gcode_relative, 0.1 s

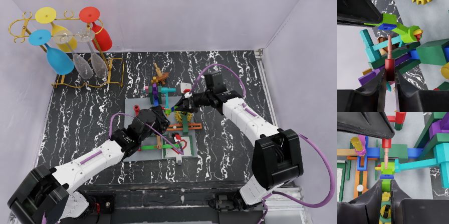R 372 -56 135, 1 92 -39, 100 1 5, 12. L 362 17 137, 61 -56 -56, -43 36 -83, 13. Camera 73 -3 839, 37 -2 -93, -2 -100 1

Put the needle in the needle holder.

T1 G91 G1 X0.0 Y0.0 Z0.0 A0.0 B0.0 C0.0 S0.0
T2 G91 G1 X0.3 Y-1.1 Z-0.2 A0.1 B0.1 C0.1 S0.0
